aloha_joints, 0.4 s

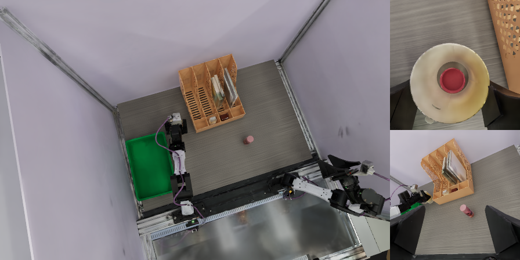R joints 47 35 109 -80 43 35, 88 -356 482, 100 8 -6, 3 -85 -52, 89. L joints -8 116 73 9 2 2, 530 224 70, 81 -15 -57, -19 -98 0, 76. Camera 175 221 1534, 19 -6 -98, -30 -95 0
[-0.140, 2.028, 1.268, 0.157, 0.034, 0.033, 0.85, 0.827, 0.612, 1.905, -1.389, 0.753, 0.615, 1.00]

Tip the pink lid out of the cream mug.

[-0.149, 1.832, 1.143, 0.031, 0.251, 0.207, 0.38, 0.827, 0.612, 1.905, -1.389, 0.753, 0.615, 1.00]
